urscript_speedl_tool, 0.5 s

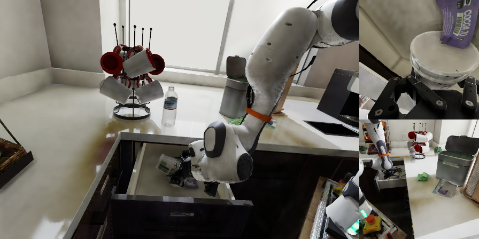R 28 476 574, -51 59 62, -32 54 -78, 76. Camera 369, 5 41 91, 99 -12 0

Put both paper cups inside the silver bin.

speedl(in_tool([-0.001, 0.000, 0.000, 0.00, 0.00, 0.00]), a=5)
rq_move(39)
